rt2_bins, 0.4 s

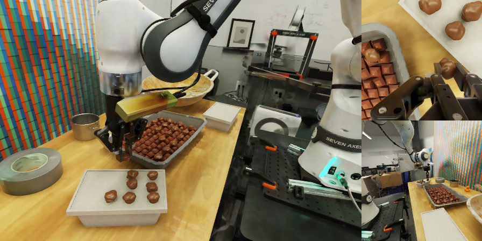R 505 338 96, -1 0 -100, 26 97 0, 20. Camera 213 680 414, 35 -83 -43, -90 -43 9

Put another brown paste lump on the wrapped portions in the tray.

0 136 82 127 129 129 122 196
